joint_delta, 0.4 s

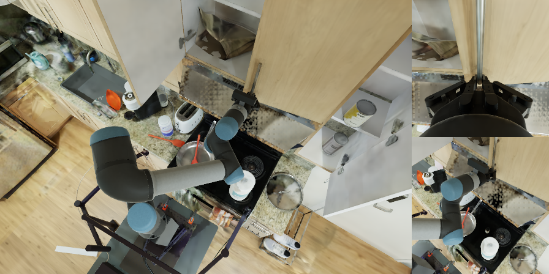R joints -219 -85 110 -178 -54 -17, 654 -172 1015, 93 1 -37, 1 -100 0, 11. Camera 11 -308 1825, 40 23 -89, 49 -87 0

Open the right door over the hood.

R450459540531565453489
